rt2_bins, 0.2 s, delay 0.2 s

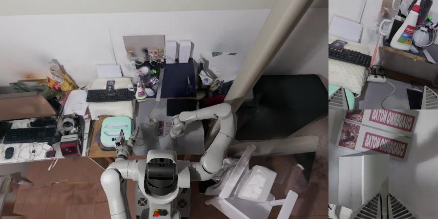R 371 -94 158, 5 0 -100, 27 -96 1, 8. L 346 245 362, 94 -4 -34, 8 -95 31, 119. Camera -183 -16 1597, 49 1 -87, 3 -100 0

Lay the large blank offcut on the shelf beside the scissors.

0 130 133 146 127 125 140 250 128 128 128 128 128 128 2
